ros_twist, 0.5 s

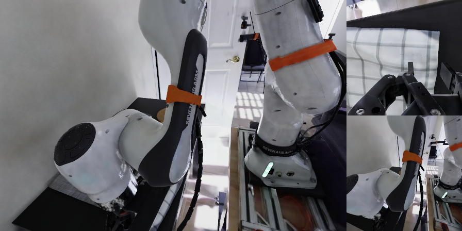R 362 304 55, -5 -19 -98, 17 96 -20, 45. Camera 175 506 552, 28 -79 -54, -95 -30 -4

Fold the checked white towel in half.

twist: {linear: {x: 0.000, y: 0.004, z: -0.028}, angular: {x: 0.00, y: 0.00, z: 0.00}}
gripper: {position: 0.045}
